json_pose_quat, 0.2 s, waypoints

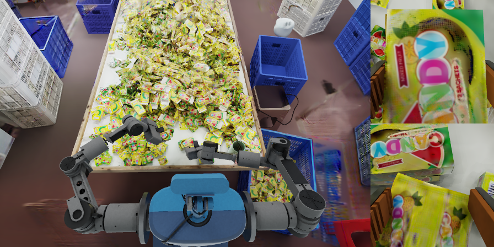R 445 -26 74, 62 16 -77, 24 -97 -1, 48. L 475 164 162, 17 -47 -87, -94 -34 0, 55. Camera -123 40 1238, 54 -1 -84, -1 -100 0
{"right": {"position": [0.445, -0.026, 0.074], "rotation": [0.043, -0.934, -0.112, -0.338], "gripper": 0.048}, "left": {"position": [0.475, 0.164, 0.162], "rotation": [0.147, 0.791, -0.555, 0.213], "gripper": 0.055}}

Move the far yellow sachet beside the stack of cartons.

{"right": {"position": [0.412, -0.010, 0.053], "rotation": [0.025, -0.940, -0.069, -0.334], "gripper": 0.044}, "left": {"gripper": 0.053}}
